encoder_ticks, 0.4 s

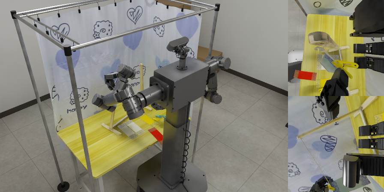R joints -106 91 -162 128 -18 -90 50, 347 -134 248, 100 1 6, -2 -86 52, 61, tips -59 -57 143, -75 -126 141, -51 -145 140, -6 -90 64. L joints -142 -85 -45 109 9 -99 141, 485 169 412, -30 -16 -94, 81 49 -34, 27, tips -57 90 121, -59 122 118, -36 145 125, -11 105 32. Camera -910 1076 1458, 63 -53 -56, -65 -76 0
845,3088,200,3505,1844,1028,2614,61,-59,-57,143,-75,-126,141,-51,-145,140,-6,-90,64,429,1075,1535,3284,2148,926,3655,27,-57,90,121,-59,122,118,-36,145,125,-11,105,32

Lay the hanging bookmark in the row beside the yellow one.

855,3057,189,3515,1829,1017,2446,62,-59,-57,142,-75,-126,141,-51,-145,140,-6,-90,64,429,1075,1535,3284,2148,926,3655,30,-57,90,121,-59,122,118,-35,145,125,-11,105,32
